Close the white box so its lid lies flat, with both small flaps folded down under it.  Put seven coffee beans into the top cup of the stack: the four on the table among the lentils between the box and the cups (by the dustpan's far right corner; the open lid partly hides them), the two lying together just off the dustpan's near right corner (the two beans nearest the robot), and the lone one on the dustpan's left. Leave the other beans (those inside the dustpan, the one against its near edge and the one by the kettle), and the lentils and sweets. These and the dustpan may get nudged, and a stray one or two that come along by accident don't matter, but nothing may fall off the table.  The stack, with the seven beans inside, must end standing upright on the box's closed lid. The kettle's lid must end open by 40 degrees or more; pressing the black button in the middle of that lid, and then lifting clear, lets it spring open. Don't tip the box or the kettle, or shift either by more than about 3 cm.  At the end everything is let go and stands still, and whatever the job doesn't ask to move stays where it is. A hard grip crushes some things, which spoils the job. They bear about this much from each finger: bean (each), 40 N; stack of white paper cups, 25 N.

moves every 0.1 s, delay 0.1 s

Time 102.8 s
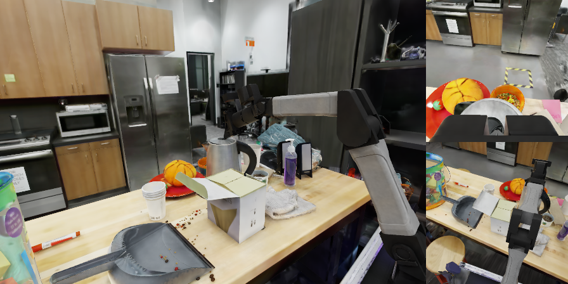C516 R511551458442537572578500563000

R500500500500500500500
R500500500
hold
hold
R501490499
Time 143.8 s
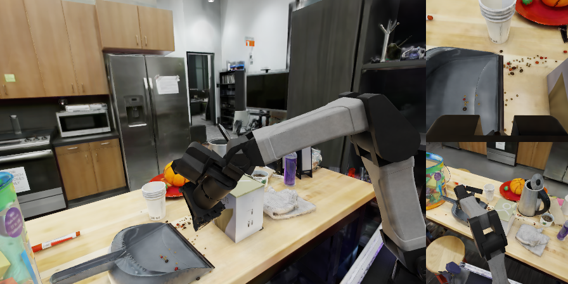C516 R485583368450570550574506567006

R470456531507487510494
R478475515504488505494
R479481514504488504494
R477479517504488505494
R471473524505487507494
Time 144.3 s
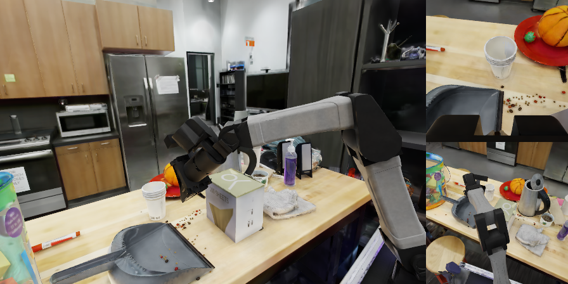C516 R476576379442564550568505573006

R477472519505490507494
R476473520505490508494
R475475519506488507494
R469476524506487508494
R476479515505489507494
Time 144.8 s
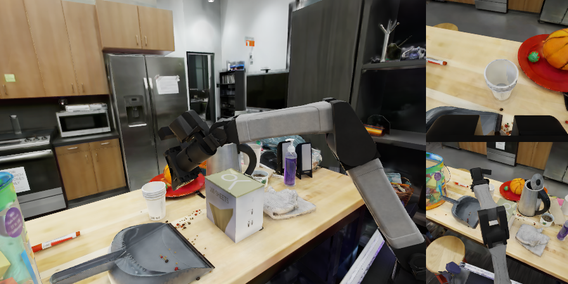C516 R467572391435558548562505578006

R477480519505489507494
R474481520506488507494
R466480524507487508494
R475483516506489507494
R477489514506489507494
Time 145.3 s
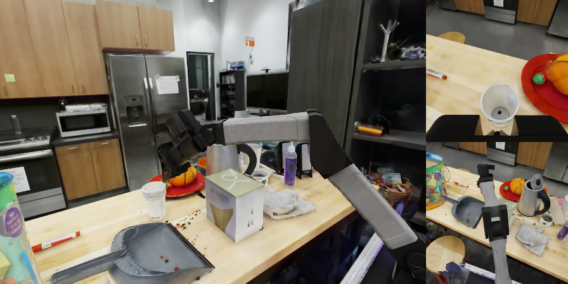C516 R458572404428552546556504582006

R477492511507488507494
R473491512507488508494
R475491512507489508494
R482486507506491507494
R485484503505492507494
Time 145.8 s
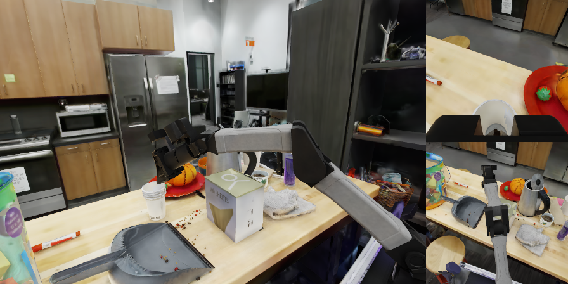C516 R452578410424548543550502587006

R485482499505492507494
R484483498505492507494
R486486498505493506494
R488488499504494506494
R489488499504494506494
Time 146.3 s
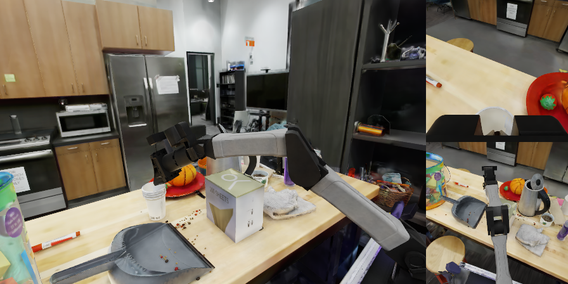C516 R448579411420545541546501589006

R489488500504494506494
R490489499504494505494
R492491497503495504494
R494490496502495503494
R494487495502496503494
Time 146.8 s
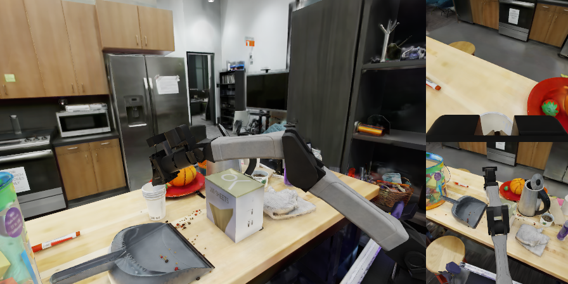C516 R447580413419542540544500590006

R495487495502496503494
R495487495502496503494
R495486496502496503494
R497488496501497502494
R498489497
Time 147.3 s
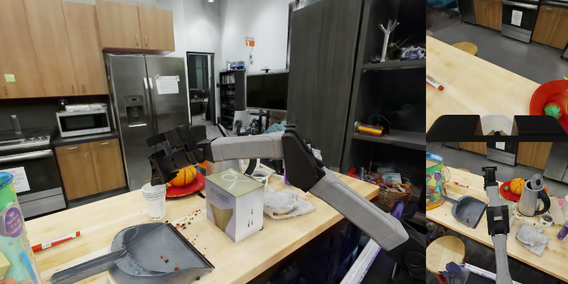C516 R446579412417541538541500591006

R499492498
R500496499
R501498499
R501498499
hold
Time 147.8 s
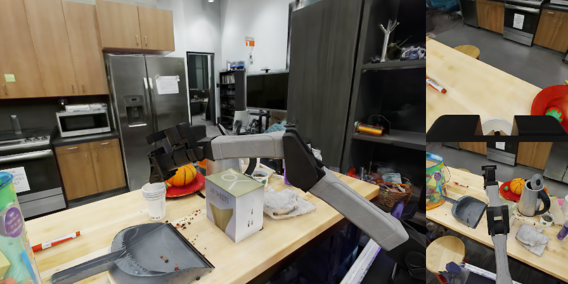C516 R445577412416539537541500591006

hold
R502501499
R502502499
R502502499
R502502500
R502502500
R502501500
hold
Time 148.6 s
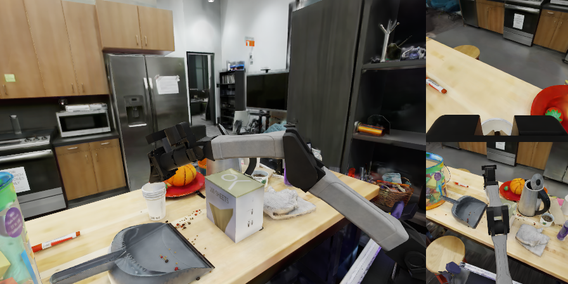C516 R445577412416539537541500591006

hold
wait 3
R500505500
R500511500500501499494
R500514500
R499514501500501499494
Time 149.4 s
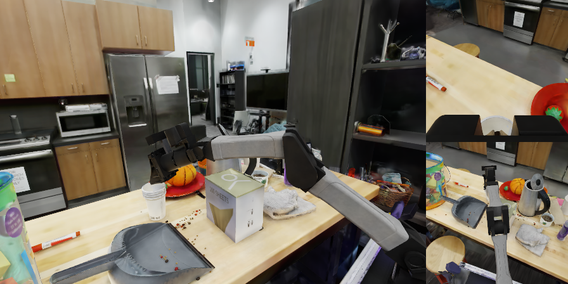C516 R446579412417541537541500591006

R499511502500501499514
R498507502500501500510
R498506502500501500509
R498506503500501500495
R498506503
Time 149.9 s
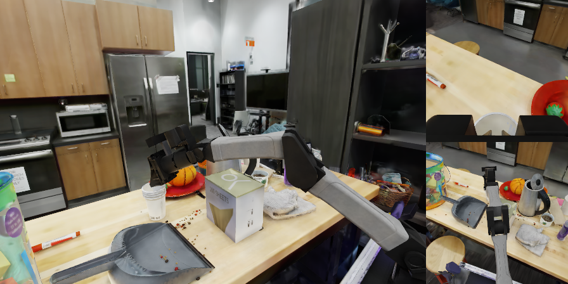C516 R446580411417542537541500591014

R498506503
R498506502
R498506502
R500491501501501502500
R501474501503501505500
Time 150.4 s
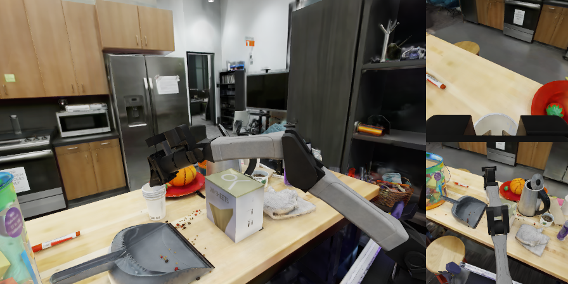C516 R446580412417542537541500591014

R506456498504501507500
R511439496504501509500
R514429481503499505506
R512431482503499506506
R513431468501498501500
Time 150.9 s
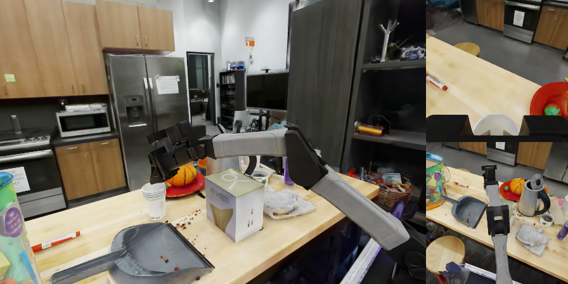C516 R447573410416540537540500592021

R510445457500498499500
R510458448499498496500
R510470443498498495500
R511477459498499496500
R512480463498501497500
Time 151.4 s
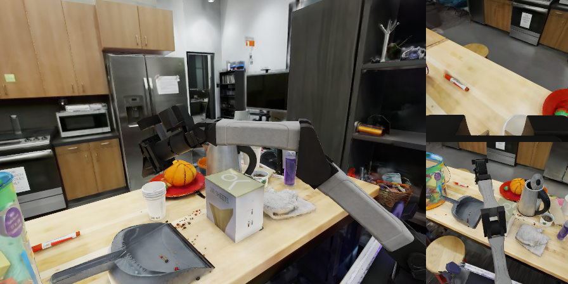C516 R446564392416544531534499594021

R513479464498502497500
R513479460498502497500
R512478467
R510481462498501499500
R510484461498501499500
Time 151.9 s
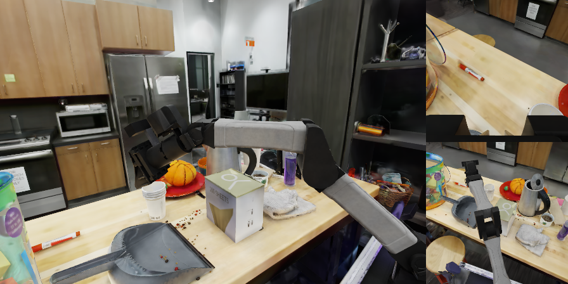C516 R446565380418549529533498594021

R511487458498502498500
R511485467
R510488466498502499500
R510491465498502499500
R510495463498502498500
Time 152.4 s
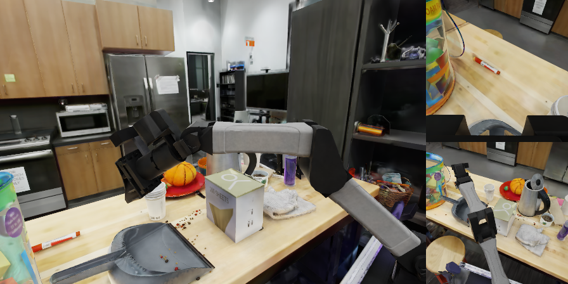C516 R446568366419552528532499595021

R510492470498502499500
R509493467498502499500
R508497467498502498500
R508504464498502497500
R508503471498502497500
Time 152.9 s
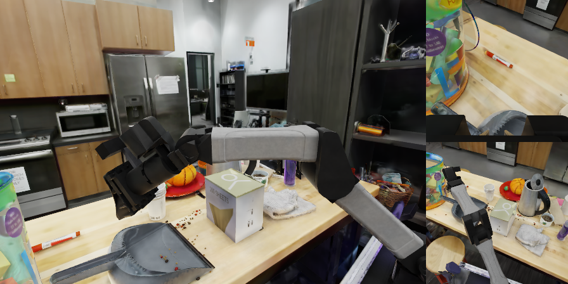C516 R445570352420554526531499595021

R506509470498502497500
R505516470498502496500
R504523467498502495500
R504523473499502495500
R503531472499501494500
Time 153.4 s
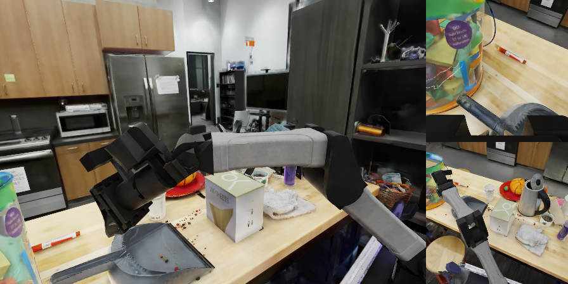C516 R445572339420555524529501596021

R503535472498502494500
R502538471498502494500
R503532477499502495500
R502537478499501495500
R502539479499501496500
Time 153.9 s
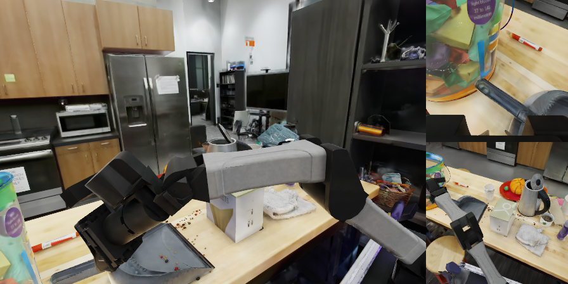C516 R445582329423560522528500596021

R501542481499502496500
R500537484499502497500
R500535489
R500529494499502499500
R500525498
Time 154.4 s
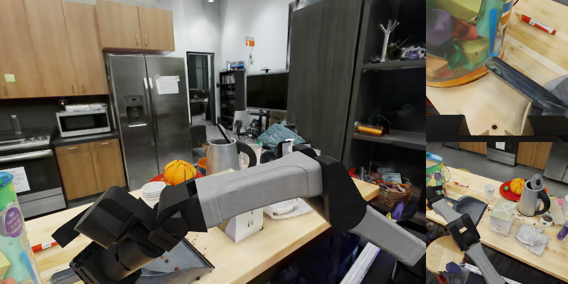C516 R446595324426564522527499596021

R498521499
R499519499
R499516499499501501500
R499515499
R500515499
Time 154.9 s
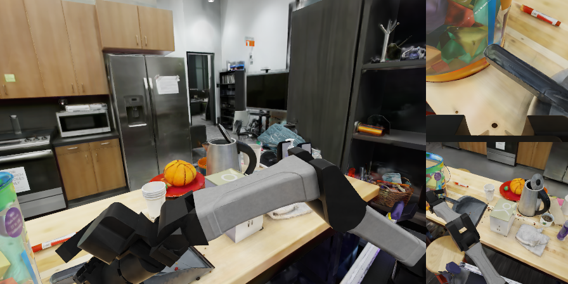C516 R446599324426564522528499596021

R501518500
R501519500
R501514499
R500511499
R501510499
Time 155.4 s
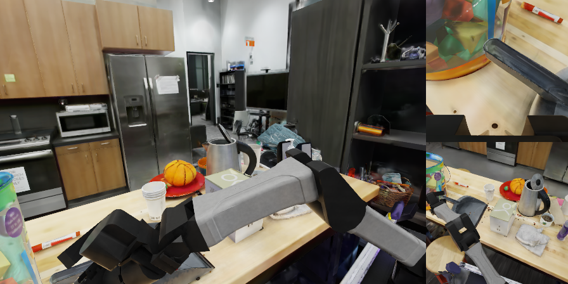C516 R446602324426564522528500596021

R501510500
R502510500
R502510500
R503509500
R501504500
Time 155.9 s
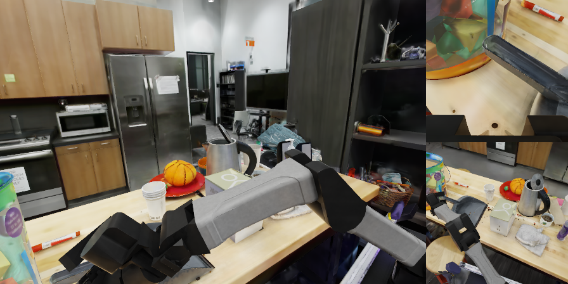C516 R446604324426564522528500596021

hold
R499498499
hold
hold
hold
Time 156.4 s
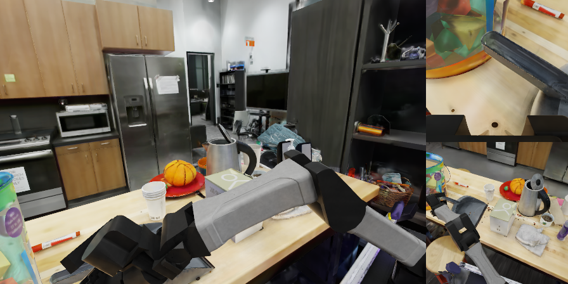C516 R446605324426564522528500596021

R498499500
R495499501
R493499501500500501500
R491497501500501502500
R491494502
R488491503499501504500
R491492503
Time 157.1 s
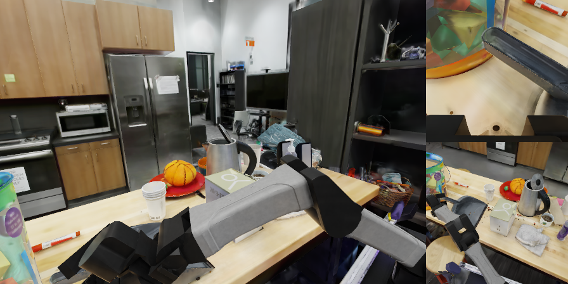C516 R444607323426563522529501596021

R494495502500500501500
R495498501
R495500501
R497501502
R497501502
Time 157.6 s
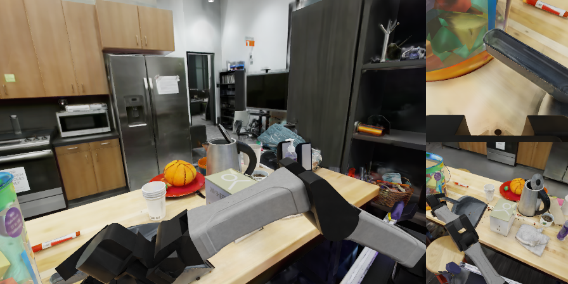C516 R443608323426564522529501596021

R497502502500500500500
R497504502
R497506502
R497504502
R497505501500500499500
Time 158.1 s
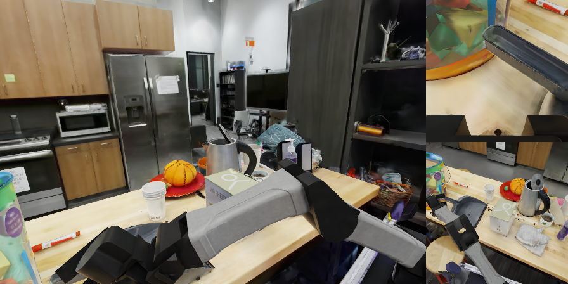C516 R443609323426563522529501596021

R497507501
R498506501
R500506502
R501506502
R500506502
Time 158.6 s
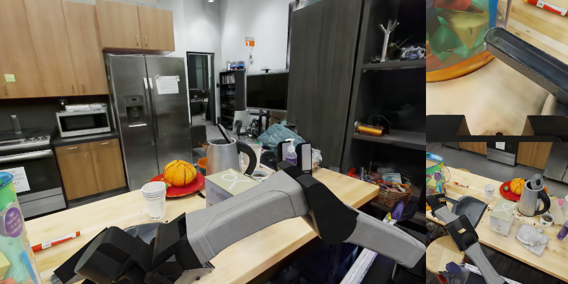C516 R442609323425563522529501596021

R500506502
R501506501
R503506501
R504506501
R504506501
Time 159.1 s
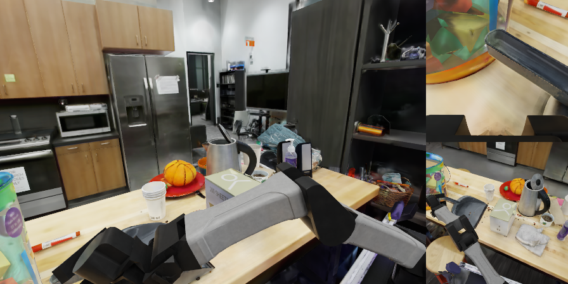C516 R442609323425562522529501596021

R504506501
R504506501
R504506501
R504506501
R504506501
R504506501
R503505501
R503506501500500498479
R503505501500500498479
R503506501501500498491
R503505501501500498494
R503505501501500498494
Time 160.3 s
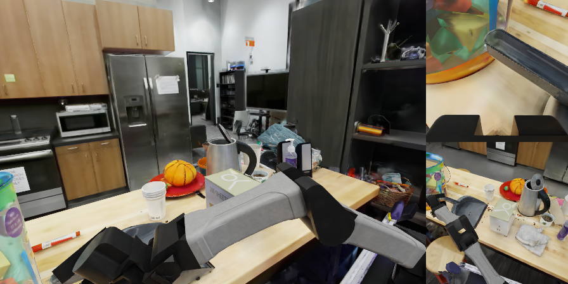C516 R442609323425563522529502596006

R503505501501500498494
R504498501501500499494
R504490501500500500494
R506477500500499502494
R507464500500499503494
R507445499501501506494
R505426498503502508494
R502427498502502510494
R496427499502502512494
R491428498501502515494
